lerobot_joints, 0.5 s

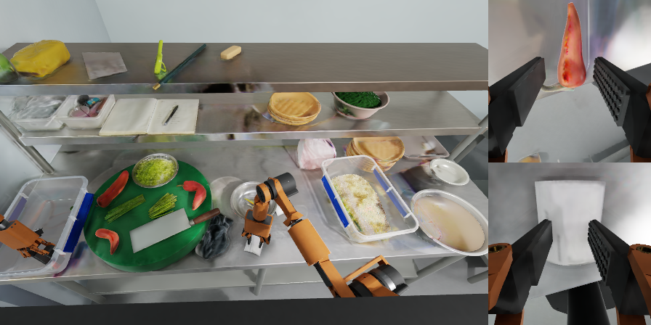R joints 129 -103 -112 -57 5 98 45, 406 -69 17, 0 1 -100, -32 -95 -1, 33. L joints -105 -47 108 -61 -67 89 16, 351 618 28, -21 -36 -91, -4 -92 38, 45. Torso joints 54. Base. Camera 58 1 853, 66 -4 -75, -3 -100 2
{"right_j1.pos": 129.3, "right_j2.pos": -103.0, "right_j3.pos": -112.2, "right_j4.pos": -57.2, "right_j5.pos": 4.9, "right_j6.pos": 97.7, "right_j7.pos": 44.8, "right_grip.pos": 46, "left_j1.pos": -105.2, "left_j2.pos": -46.8, "left_j3.pos": 107.7, "left_j4.pos": -61.4, "left_j5.pos": -67.2, "left_j6.pos": 88.8, "left_j7.pos": 15.7, "left_grip.pos": 62, "t1.pos": 54.1, "forward.pos": 0.0, "left.pos": 0.0, "turn_left.pos": 0.0}

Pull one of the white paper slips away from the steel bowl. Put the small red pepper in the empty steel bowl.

{"right_j1.pos": 129.3, "right_j2.pos": -103.0, "right_j3.pos": -112.3, "right_j4.pos": -57.2, "right_j5.pos": 5.0, "right_j6.pos": 97.7, "right_j7.pos": 44.8, "right_grip.pos": 49, "left_j1.pos": -105.1, "left_j2.pos": -46.8, "left_j3.pos": 107.7, "left_j4.pos": -61.4, "left_j5.pos": -66.8, "left_j6.pos": 88.8, "left_j7.pos": 15.7, "left_grip.pos": 40, "t1.pos": 54.1, "forward.pos": 0.0, "left.pos": 0.0, "turn_left.pos": 0.0}
